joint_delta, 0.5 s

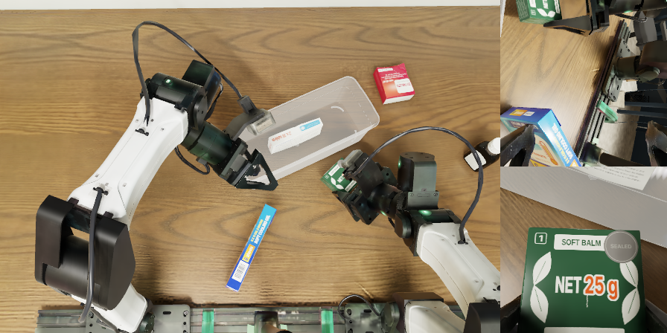R joints 1 72 23 -6 -27 -39, 273 -173 58, 50 46 -74, 71 -70 5, 62. L joints -21 102 83 -75 55 27, 244 12 202, -32 -75 -58, -55 -35 76, 70. Camera 25 34 900, 32 0 -95, -1 -100 0

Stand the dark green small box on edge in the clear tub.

R509272473438438548496 L449615617455566428501
